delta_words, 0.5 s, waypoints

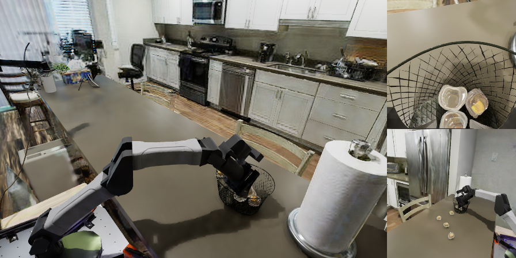R 186 541 528, 64 72 28, 44 -5 -89, 49. Camera 578, 2 48 88, 100 -3 0

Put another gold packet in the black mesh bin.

R left 21 up 108 away 9 tipaway 2 ccw 6 tipright 10 open 1
